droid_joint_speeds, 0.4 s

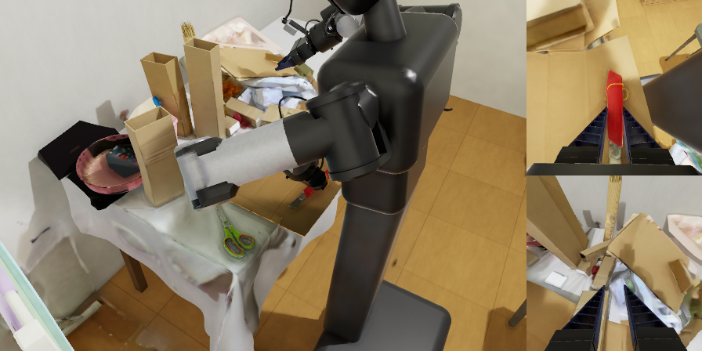R joints 3 -51 -16 -122 -60 58 -91, 435 -342 197, 77 25 -59, 28 -96 -4, 36. L joints -64 46 -96 -130 38 43 79, 135 -38 44, -10 -57 -82, -98 19 -1, 28. Camera -185 788 928, 37 -61 -70, -86 -52 0

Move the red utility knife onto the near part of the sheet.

[0.00, 0.00, 0.00, 0.00, 0.00, 0.00, 0.00, 0.66, 0.01, -0.02, -0.01, 0.04, 0.00, -0.01, 0.01, 0.54]
